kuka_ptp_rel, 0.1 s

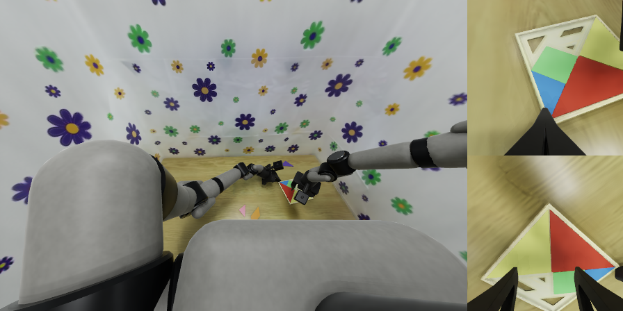R joints -74 54 -108 -91 -27 -12 -33, 371 -246 57, 3 5 -100, 58 82 6, 50. L joints -19 3 -47 -63 -6 -1 -51, 460 -183 17, -10 -85 -52, -99 12 0, 0. Torso joints 640. Base. Camera 64 60 624, 69 0 -72, 0 -100 0

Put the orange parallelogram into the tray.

R: PTP_REL {A1 -0.40, A2 0.00, A3 -0.73, A4 -3.12, A5 0.77, A6 3.43, A7 -1.00}
R: GRIP(50.9)
